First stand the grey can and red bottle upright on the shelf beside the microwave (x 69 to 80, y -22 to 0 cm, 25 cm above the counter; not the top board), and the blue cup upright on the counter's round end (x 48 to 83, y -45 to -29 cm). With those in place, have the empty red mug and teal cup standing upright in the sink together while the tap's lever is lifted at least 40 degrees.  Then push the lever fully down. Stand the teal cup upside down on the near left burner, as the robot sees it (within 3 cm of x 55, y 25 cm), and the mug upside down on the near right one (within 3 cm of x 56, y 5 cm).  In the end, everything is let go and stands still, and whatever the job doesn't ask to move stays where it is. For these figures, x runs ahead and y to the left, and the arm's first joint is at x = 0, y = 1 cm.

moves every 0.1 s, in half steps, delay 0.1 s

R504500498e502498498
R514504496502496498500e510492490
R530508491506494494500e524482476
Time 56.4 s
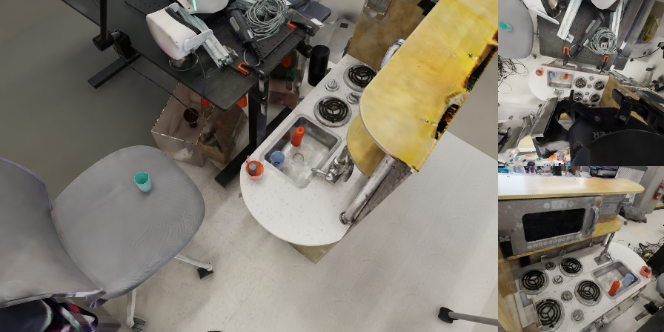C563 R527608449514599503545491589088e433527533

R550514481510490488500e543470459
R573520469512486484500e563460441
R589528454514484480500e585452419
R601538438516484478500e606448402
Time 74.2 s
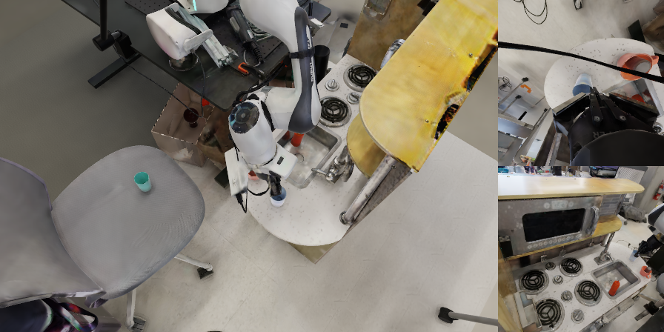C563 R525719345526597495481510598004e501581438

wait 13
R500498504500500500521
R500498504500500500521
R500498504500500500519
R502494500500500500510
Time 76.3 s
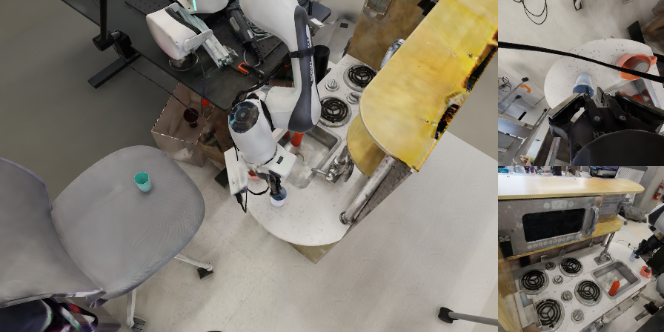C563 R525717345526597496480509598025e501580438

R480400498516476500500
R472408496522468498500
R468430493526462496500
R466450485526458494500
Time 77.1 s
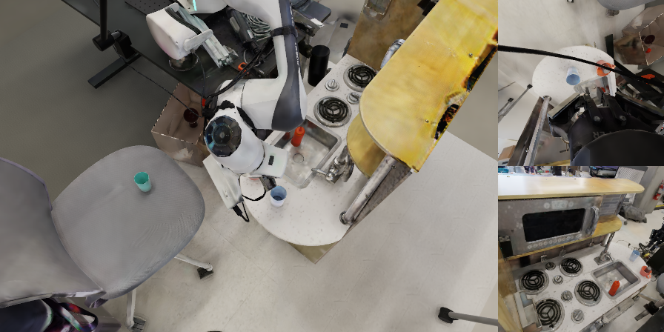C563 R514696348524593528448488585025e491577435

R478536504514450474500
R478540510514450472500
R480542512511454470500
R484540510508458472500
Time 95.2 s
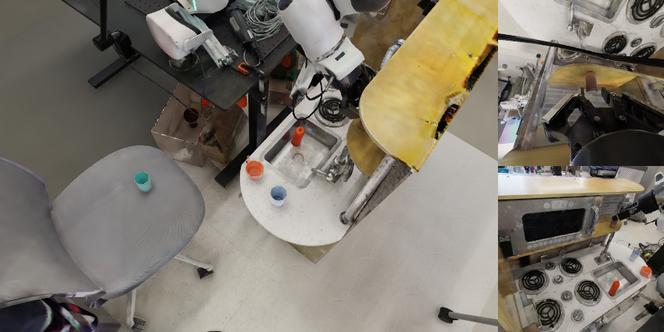C563 R577658369562575476537499593046e500539464

R441448535
R439472547502494498500
R439498559504488500500
R437520565506486500500
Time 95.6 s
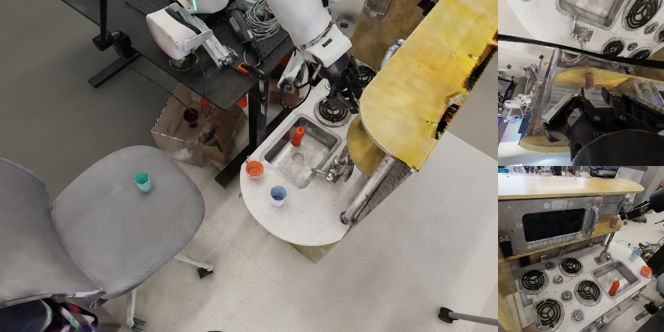C563 R569654373561576475537501593046e496534468

R445540565510474504500
R453552561512466508500
R469536545510470508500
R475544540512466510500
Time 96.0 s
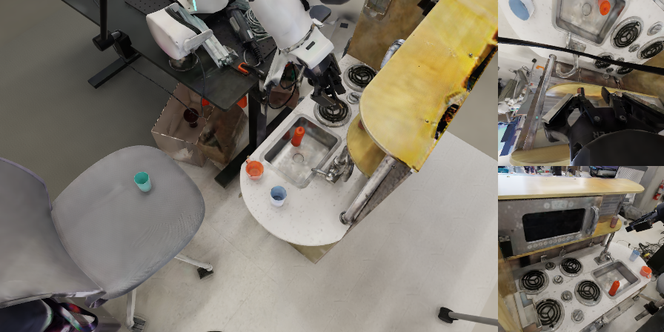C563 R561661382560579485527498596046e493533469

R481554540514460512500
R477574540516456512500
R473588536516458512500
R478578524514466508500
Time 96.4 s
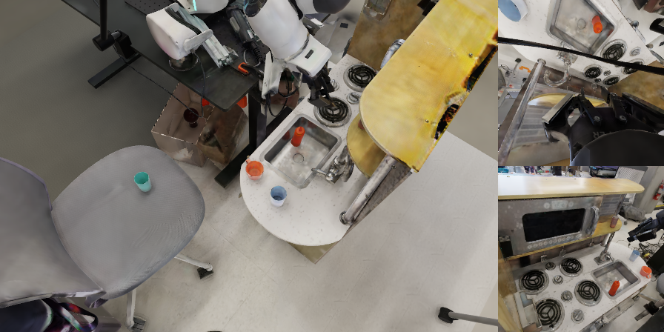C563 R557669389556583500507495600046e493534467

R480580516508466502500
R480582510506466498500
R476588510506466496500
R482566504504474496500
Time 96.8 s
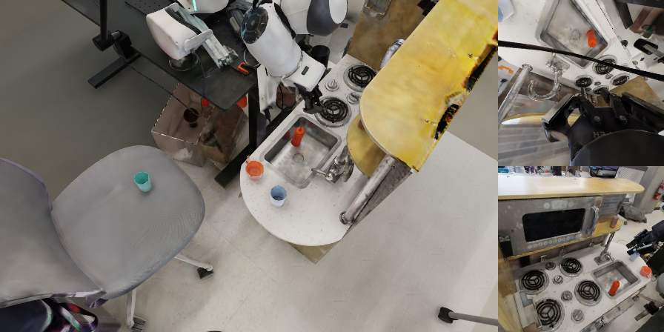C563 R553680394553584512492491599046e495539461

R482570502504476494500
R482572502502476490500
R480580506502474486500
R488564502502480488500
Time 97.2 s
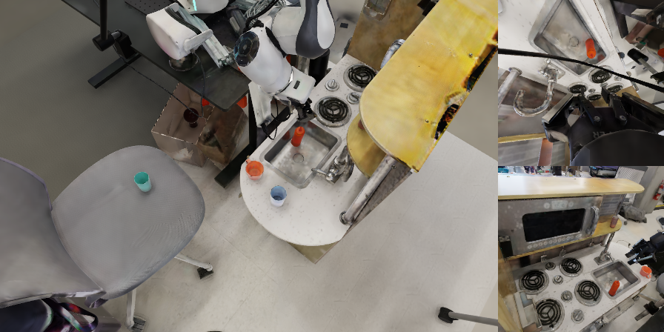C563 R549691396553583519480491598046e496545455

R488568500502482484500
R490570498500484480500
R490572498500484478500
R492564496500488480500
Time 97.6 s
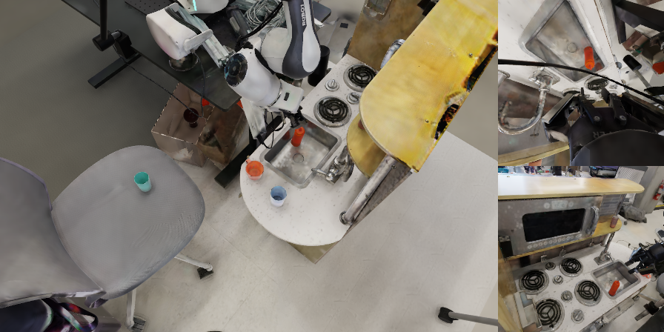C563 R544702399555580524470493595046e495552448

R496556494500490480500
R502546492500492482500
R506538490500492482500
R506530490500494484500
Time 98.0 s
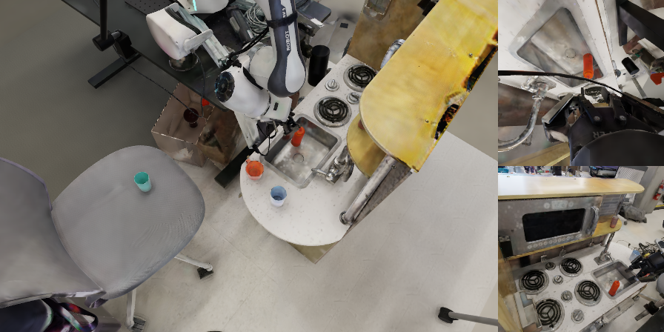C563 R541711400558577526464496593046e493559443

R508526490500496486500
R508520490502496486500
R510518490502496488500
R510516490502498488500
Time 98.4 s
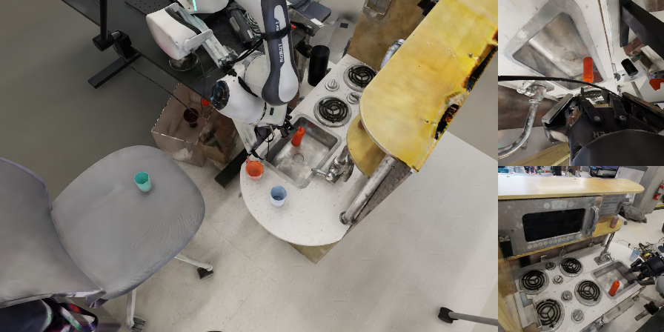C563 R540715400560575527461498592046e491564440

R508516492502498488500e462530475
R508514492502498488500e460528475
R506510492502498490500
R502506488500498494500
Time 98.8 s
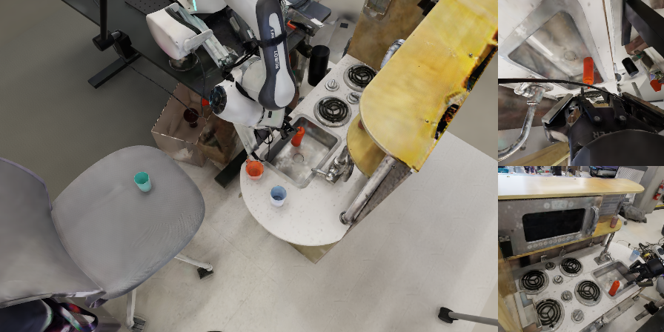C563 R540717401563573528460499592046e489566438

R504504490
R506502490
R508502492
R504502492
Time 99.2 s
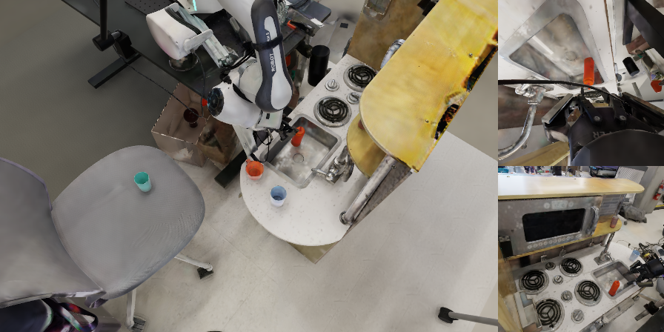C563 R540717400564572528460500591046e487567437

R500504494
R498504496
hold
hold
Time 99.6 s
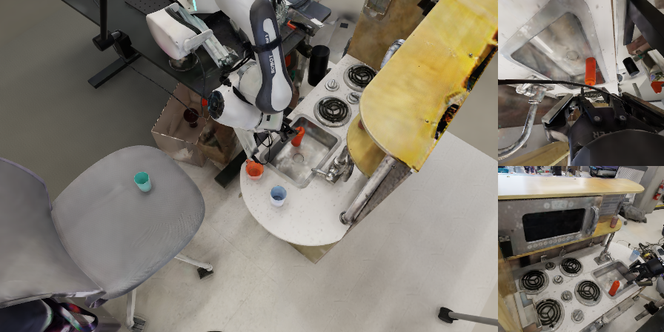C563 R540718399564571528459501591046e486568436

hold
hold
hold
hold
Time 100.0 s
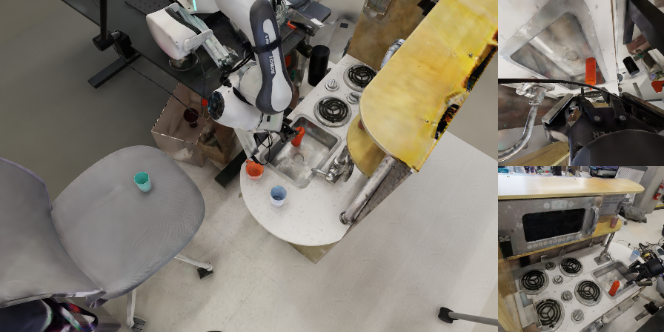C563 R540718399564571529459500591046e486568436

hold
R502504502
R506508504
R508514506
R512518506
R512520506e492518490
R514522504e488520490
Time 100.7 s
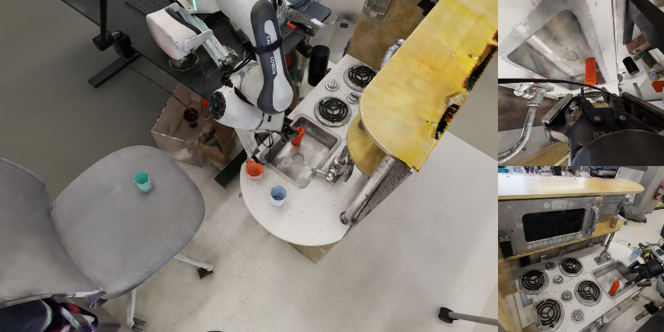C563 R541719400564572529459500591046e486569436

R514522502
R512520500
R510520500
R510520500
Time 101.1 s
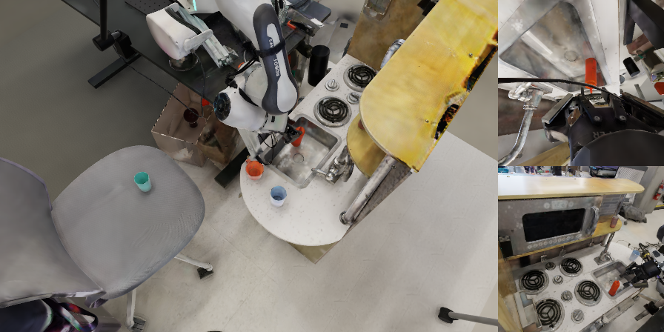C563 R543722401563572529459499591046e486571435

R508516500e478518488
R508516500e476520488
R508516500
R508518500
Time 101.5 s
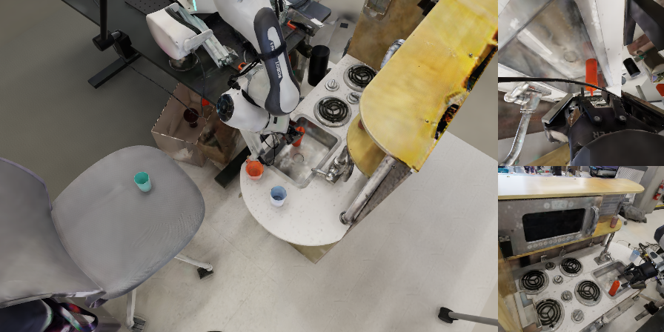C563 R545724401563572529459500591046e485573434

R508520502
R512520504
R512520504e480524490
R512520504e478526488
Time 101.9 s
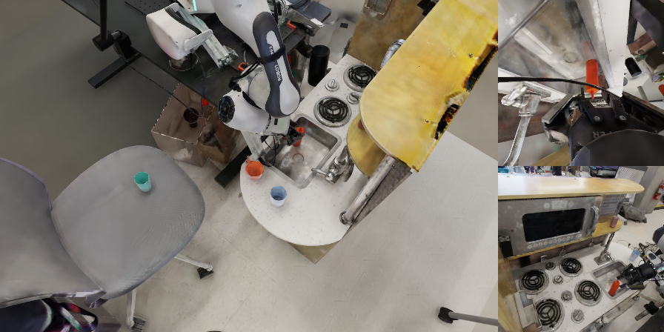C563 R546726402563572529459499591046e484575433

R512520504
R510520502
R508520502
R508516502e484520492
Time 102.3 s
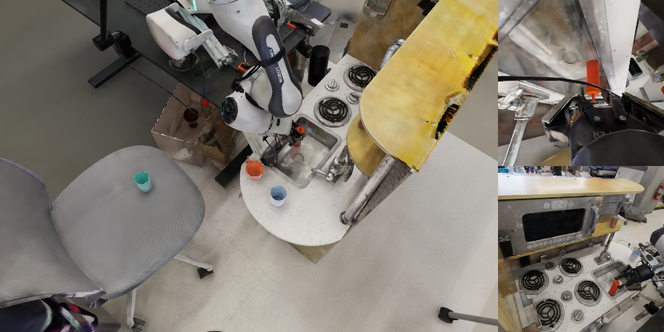C563 R547728402563572529459500591046e482578432

R506512502e484516494
R504506500
R500504500
hold
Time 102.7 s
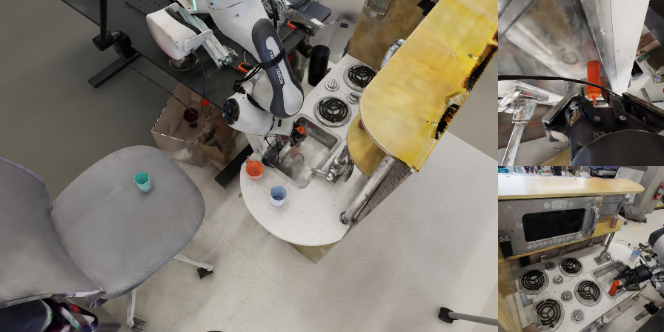C563 R548729402563572529459500591046e481579431

hold
hold
hold
hold
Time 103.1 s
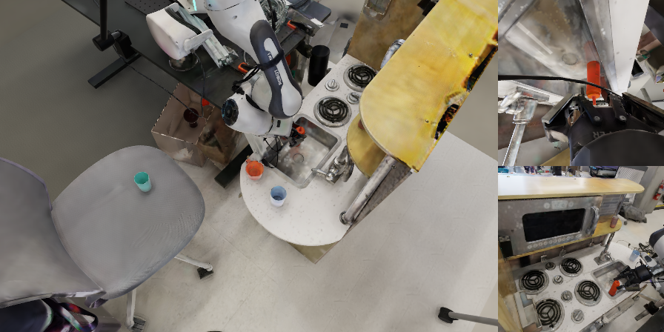C563 R548730402564572529459500591046e480580431

hold
hold
hold
R500500500500500500460
R500500500500500500460
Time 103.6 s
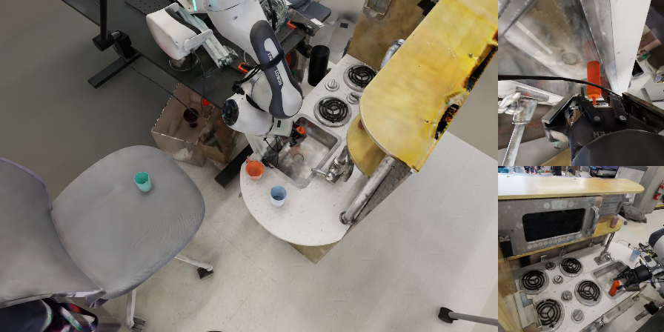C563 R548730402564571529459500591045e480580431

R500500500500500500460
R500500500500500500466
R500500500500500500467
R500500500500500500467
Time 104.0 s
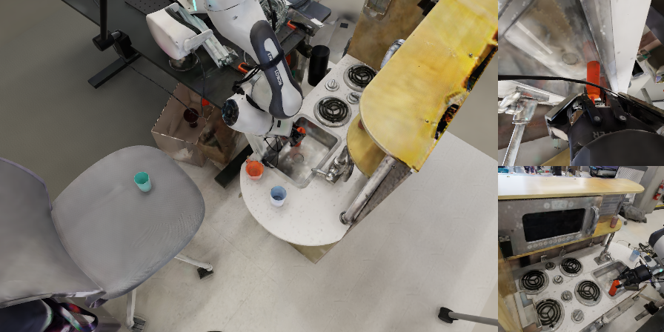C563 R548730402564571529459500591033e480580431

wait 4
R504482498
R508464496
R518430494500504500490
R524398492502506500490
R528364494502514502490e487388536
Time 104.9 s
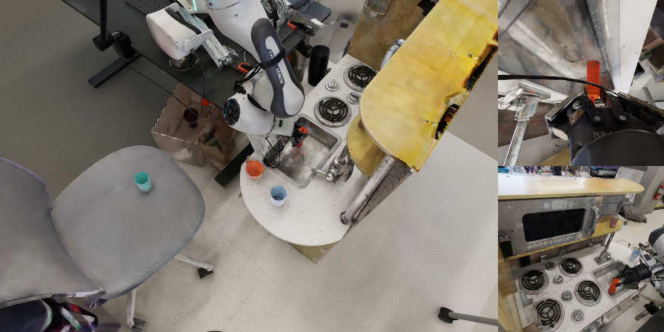C563 R551727401564571528460500592033e480578432

R528338500502520502490e483366550
R524328506502534502490
R518326514502544504490
R512332520504550504490
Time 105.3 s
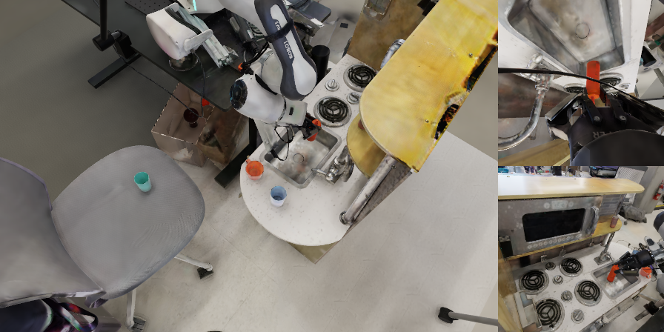C563 R558708396568570520471501596033e478565436

R508338526504552506490
R506342526504554506490
R504346524504554506490
R506350520504554506490
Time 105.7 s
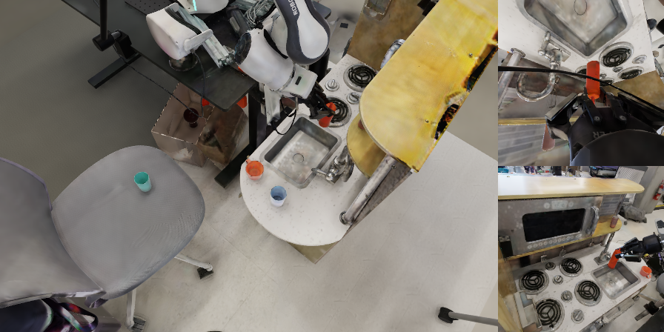C563 R564685395572570502497501600033e477549446

R506354516502554506490
R512362510502556504490
R516370506502556504490
R526386498502556504490
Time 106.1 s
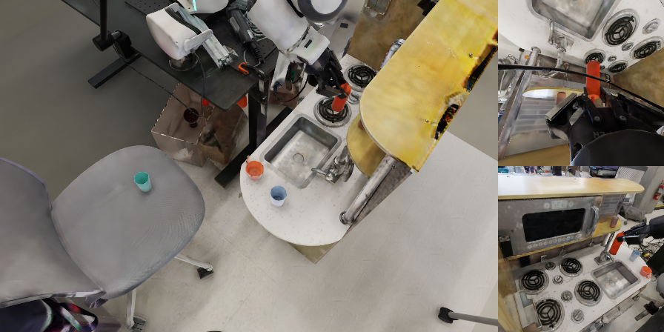C563 R569665394569570483525500597033e479536458

R536398489502556504490
R551422471500546502490
R557446457498534502490
R555468447498526502490
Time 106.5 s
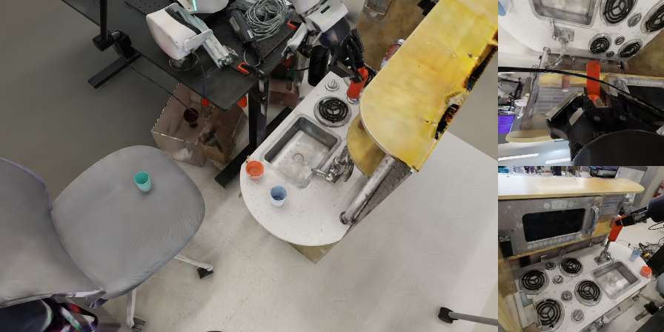C563 R576650392562571467549498587033e485531467

R543484451498520502490e558522497
R537506455500512504490e552528489
R531520465500508504490
R527524470502506504490
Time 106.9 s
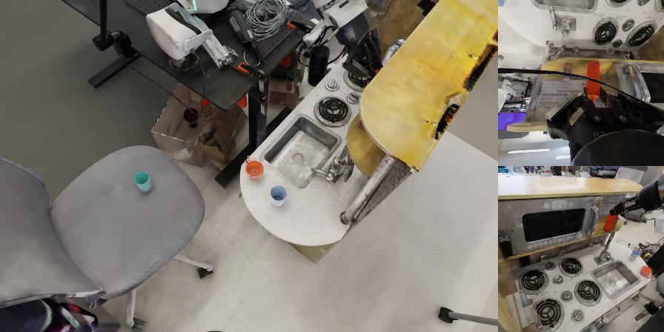C563 R583647386559570461556499583033e492533468

R520522474
R516516476
R514512478
R514510480
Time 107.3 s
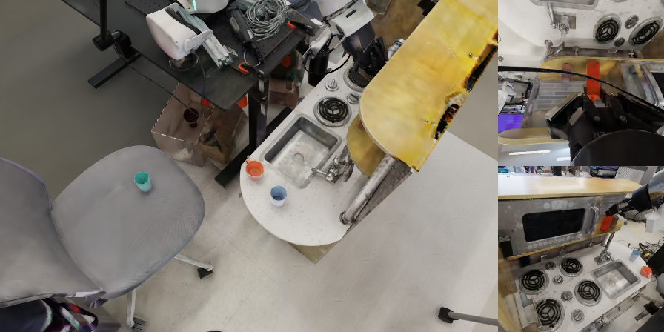C563 R586650383559571461557499582033e496536465

R514510482
R514510484
R510506488
R506504490
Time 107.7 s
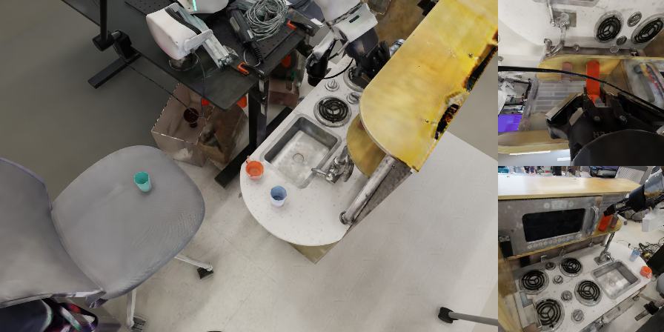C563 R588651381559571461557499582033e497539463

R502500494
R500498494
R500498496
hold
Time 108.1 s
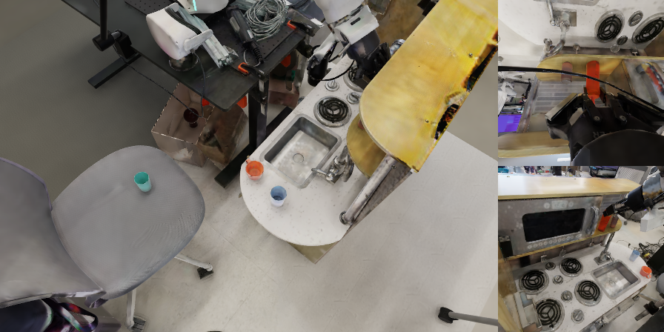C563 R588652380558571461557499582033e498539462

hold
hold
hold
hold
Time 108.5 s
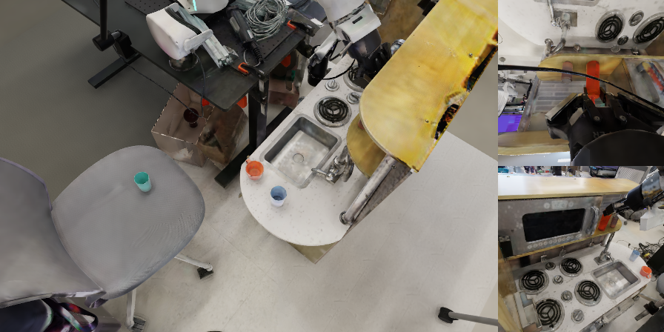C563 R588651380557572460558500582033e498539463

hold
hold
hold
hold
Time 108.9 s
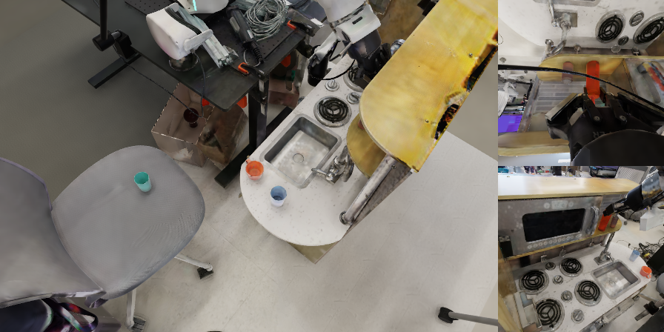C563 R588652380557572460558500582033e499540463

hold
R500498502500500500526
R500498502500500500526
R500498502500500500526
R500498502500500500518
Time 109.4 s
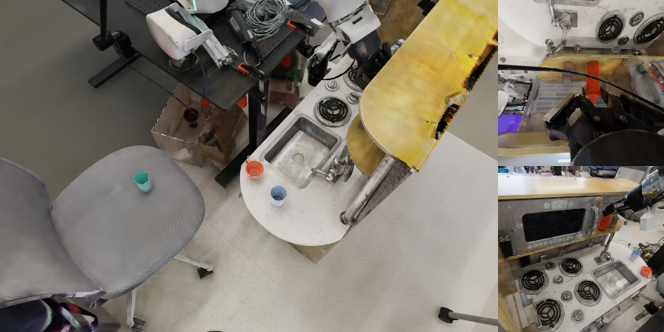C563 R588652380557572460558500582046e499540463

R490488510500500500508
R480478518
R459464533
R439452551
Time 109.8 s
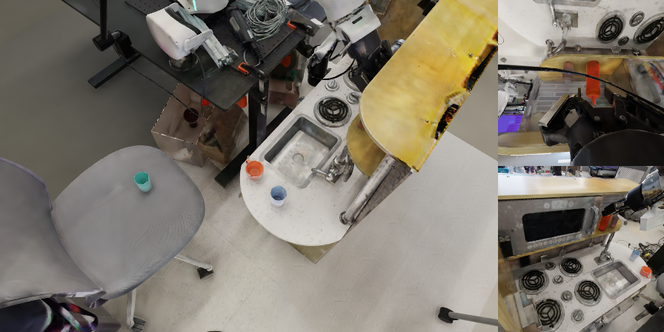C563 R588651380556572460558500581059e498539463

R439454549
R427474557
R421494563502498500500
R421512567
